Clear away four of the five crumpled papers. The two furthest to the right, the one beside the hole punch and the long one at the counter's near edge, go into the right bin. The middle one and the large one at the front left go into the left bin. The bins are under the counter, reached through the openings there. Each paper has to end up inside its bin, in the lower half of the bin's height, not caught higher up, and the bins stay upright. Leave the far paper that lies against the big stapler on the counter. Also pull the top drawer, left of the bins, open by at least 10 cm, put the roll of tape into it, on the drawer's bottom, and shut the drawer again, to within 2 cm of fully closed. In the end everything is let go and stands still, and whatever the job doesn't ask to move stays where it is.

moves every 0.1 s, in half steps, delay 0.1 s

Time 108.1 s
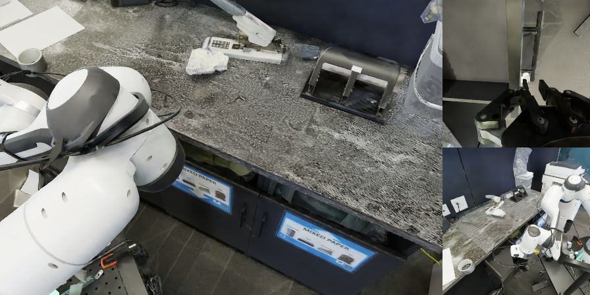C554 R360697394481596520452508413028e466593324

R488438563481498529513
R485442570484500525511
R484444572486502519509
R484448572486504515508
R478450571489506512500
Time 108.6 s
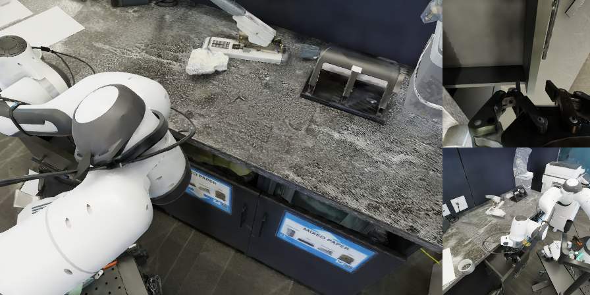C554 R359687408464592514450494413050e468601324

R474450572492506508500
R472450572492508507500
R468452573495510503505
R465452574498514500505
R463452574500516498500
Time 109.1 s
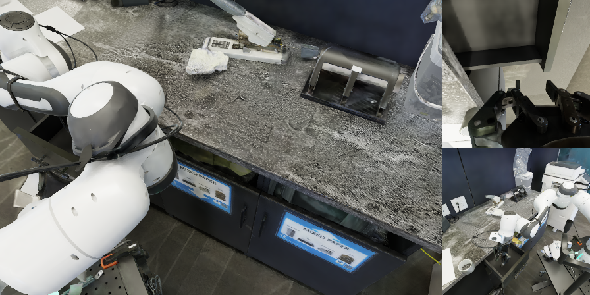C554 R354680425459590516446491416053e463605330

R473462547497514497500
R475462550499516496500
R478460555499518496500
R475456566501520494500
R483462550501516494500
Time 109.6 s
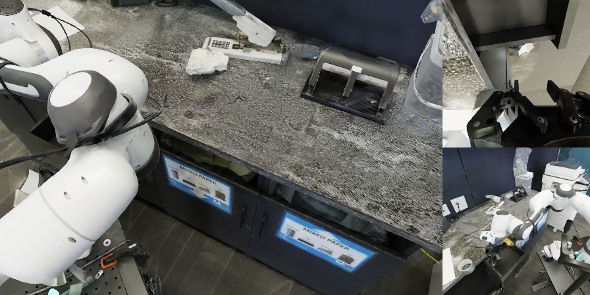C554 R348675437460589522440492420055e454605336

R480462555502518492500
R480460561504520493500
R483460570504522491500
R488466557504518491500
R489470551502516490500
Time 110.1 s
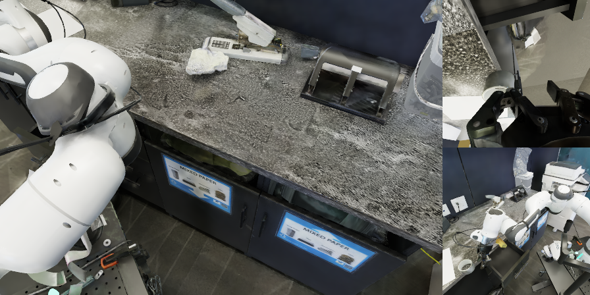C554 R342670449461588528434494425055e445605341

R495472544502516490500
R498472538502516490500
R501474533502514490500
R502476527500514490500
R504478521500512492500
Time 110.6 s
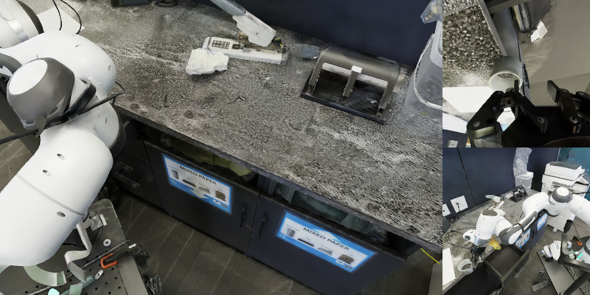C554 R338667457463587532430497429055e437605344

R504478517500512492500
R505480513500510492500
R505480513500510492500
R506480511500510492500
R507482508498510491500
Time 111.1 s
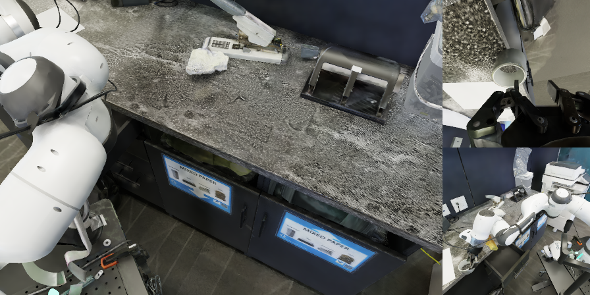C554 R337665462465587535427498431055e433605346

R510484502498508491500
R511486496498508491500
R511488494497506493500
R514488493497506493500
R512488492497506493500
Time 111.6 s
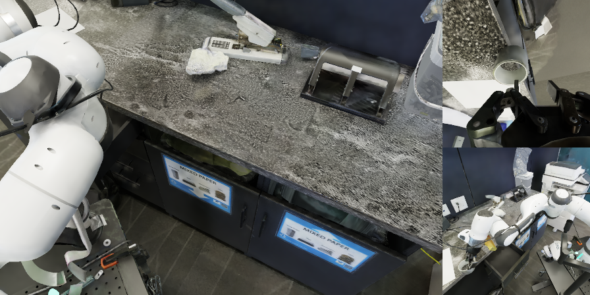C554 R336665463465587535427498432055e431605346

R512486492497506493500
R510486494499504494500
R505488495
R503494495
R501502494
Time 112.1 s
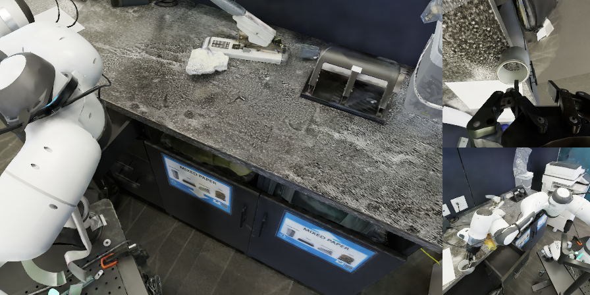C554 R338663463469588536425500434055e431603346

R501508494
R499508496
R498504498
hold
hold
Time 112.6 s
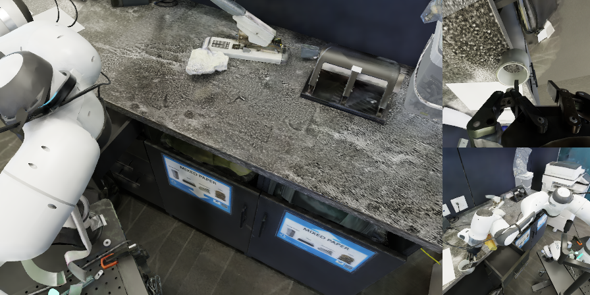C554 R338664462470589535425501434055e431602346

hold
hold
R498496500
R496496499
R496496499
R496496501
R496498501
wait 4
R488526510502500502500
R477552520503500505500
R470572526505500505500
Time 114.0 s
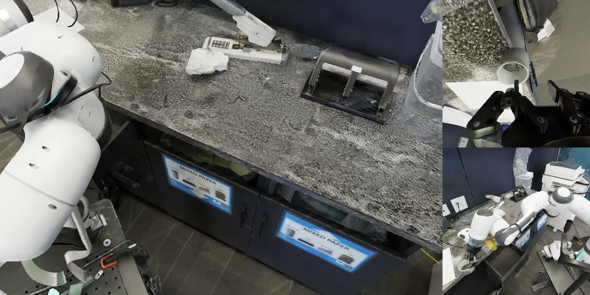C554 R338663462469588536425500434055e431603346

R471570529505500505500
R472568533
R478558536
R480550537
R482544535
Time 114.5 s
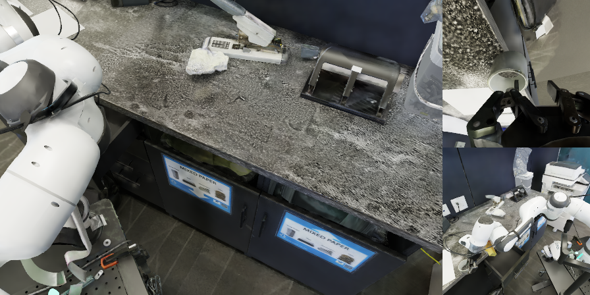C554 R334674464466587536425498434055e428608347

R485540533
R490532528
R492530527
R494530525
R494532525e464514506
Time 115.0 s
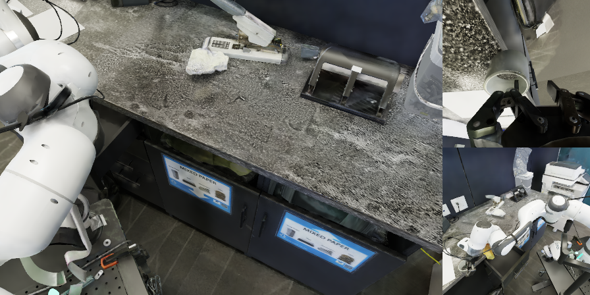C554 R331677466466587537424498435055e424612348

R493534523e462514506
R491534521
R492526517
R493518513
R495514511
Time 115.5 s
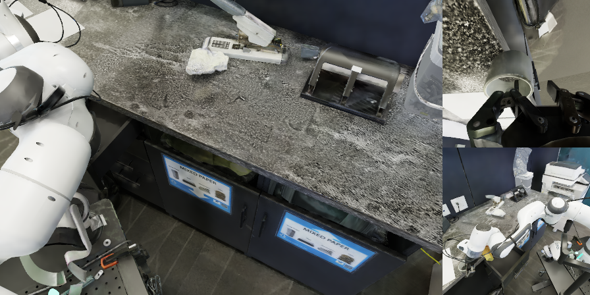C554 R331681468467586538424499435055e421613349

R496514509
R496516509498498498460
R494516507498498498460
R494514507498498498460
R495512503500498500460
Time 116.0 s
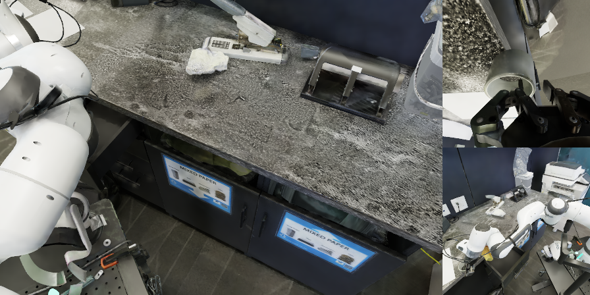C554 R331681469467586538424500435036e420613349

R498508502500498500469
R502504500500500500480
R502502498500500500489
R502502498498500500489
R502502498498500500489
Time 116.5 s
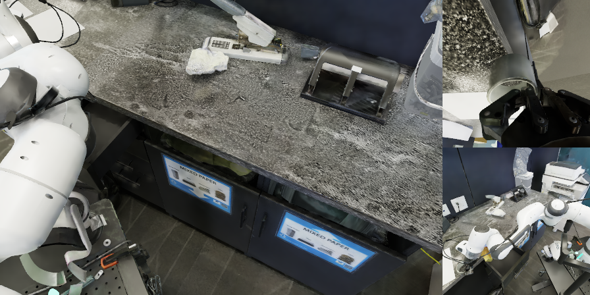C554 R330682470467586538425500434011e418614349

hold
hold
hold
hold
hold
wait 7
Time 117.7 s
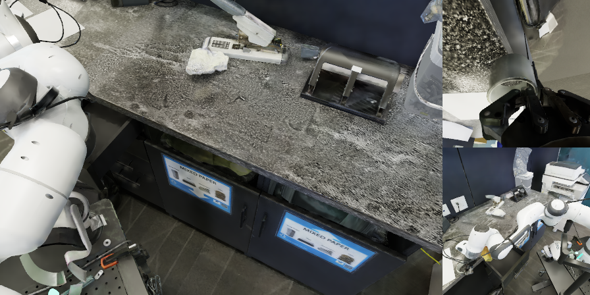C554 R330682470467587538425500434011e419614349

R519472480500498500490
R537442463500496500490
R554444440500492500490
R566448422502488498490
R571462407503484497490
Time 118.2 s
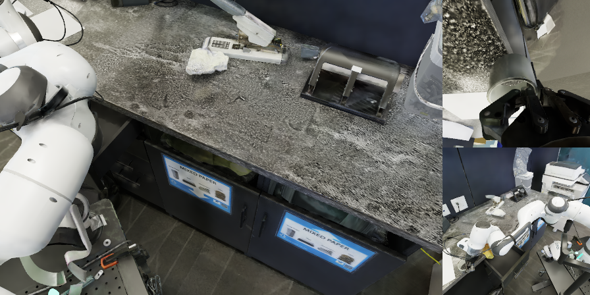C554 R334679467465587536426498433011e424612348

R556474414503486497490
R550480411505486497490
R549480408507486497490
R552476405506484499490
R544474422508488500490
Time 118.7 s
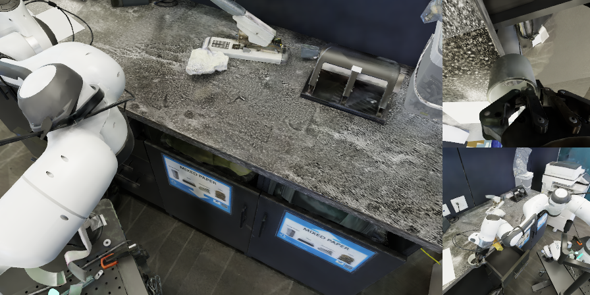C554 R345678455463588531431497427011e442607343

R548472422510488500490
R549472418510488500490
R552472411510486500490
R543472425510488500490
R547476424510488500490
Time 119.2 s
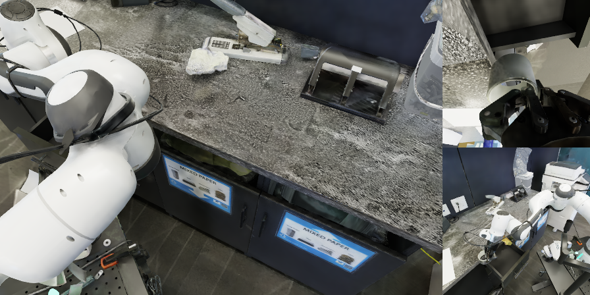C554 R355678442461588528437496422011e455605335

R548480420510488500490
R551482415510486500490
R549502418510488500490
R547522424510488500490
R531522441510492500490
